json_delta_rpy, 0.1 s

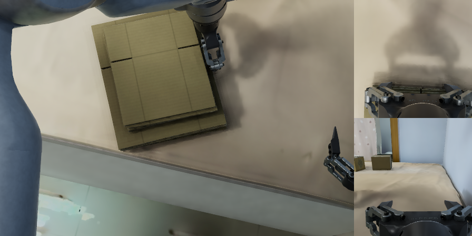R 423 -218 108, 95 12 -28, 13 -99 1, 103. L 567 86 0, 5 -8 -100, -90 -44 -1, 103. Camera 116 52 929, 29 7 -95, 22 -98 0

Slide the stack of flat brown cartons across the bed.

{"left": {"position": {"x": -1.4, "y": 13.3, "z": 0.2}, "rotation": {"roll": 0.2, "pitch": -0.1, "yaw": 2.5}}}
